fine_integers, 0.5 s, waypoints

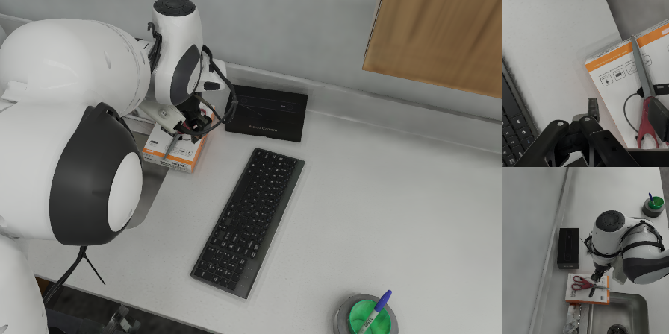R 627 61 114, -2 6 -100, 44 90 5, 50. Camera 81 -245 911, 52 14 -84, 27 -96 0
62714,6113,11362,-6959,-30285,-876,4952

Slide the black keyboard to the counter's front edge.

57961,2556,8850,-14237,-27739,-640,6318
